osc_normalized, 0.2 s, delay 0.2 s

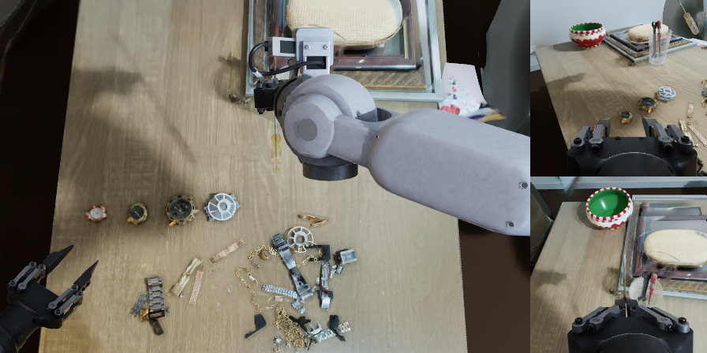R 589 -92 251, 55 12 -83, 5 -99 -11, 3. L 389 214 116, 71 -49 -50, -57 -82 0, 45. Camera 151 -45 1163, 31 -2 -95, -7 -100 0

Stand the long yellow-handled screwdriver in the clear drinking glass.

[0.070, -0.025, 0.020, -0.003, -0.083, 0.024, 1.00, 0.000, 0.000, 0.000, 0.000, 0.000, 0.000, -0.01]
